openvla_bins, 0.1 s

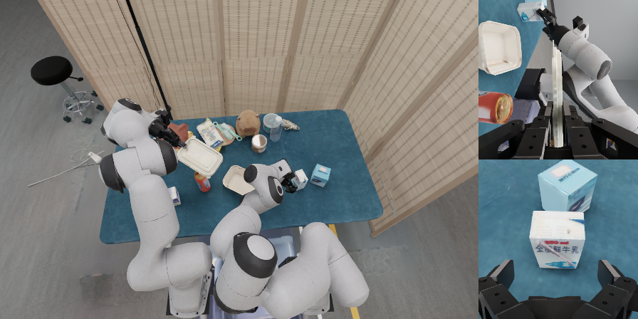R 250 95 1175, 63 13 76, 39 80 -46, 85. L -250 -63 1080, 85 53 -7, 17 -40 -90, 8. Camera 1171, 0 -50 -87

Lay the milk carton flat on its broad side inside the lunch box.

128 127 129 129 129 127 254 128 128 128 128 128 128 1
